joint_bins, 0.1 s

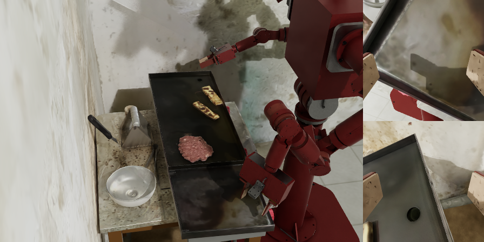R joints 60 -76 -74 -116 39 23 0, 334 -418 130, 92 0 -38, -14 -94 -33, 74. L joints 60 108 -89 -115 22 132 -31, 333 397 130, 22 -1 -98, 61 -78 15, 74. Camera 685 1262 1143, -12 -78 -61, -99 15 0

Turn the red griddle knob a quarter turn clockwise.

126 126 127 127 122 125 127 255 128 128 128 128 128 128 128 255
